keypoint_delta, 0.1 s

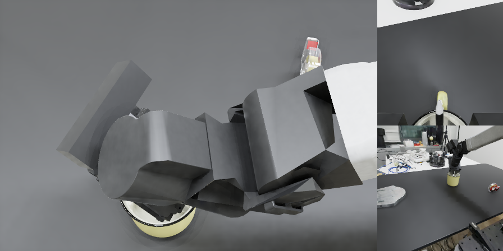R -52 479 173, -61 69 38, 47 -7 88, 26. Camera 557, 0 89 45, 100 0 0

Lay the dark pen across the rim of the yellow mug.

R503505501505503504500502496
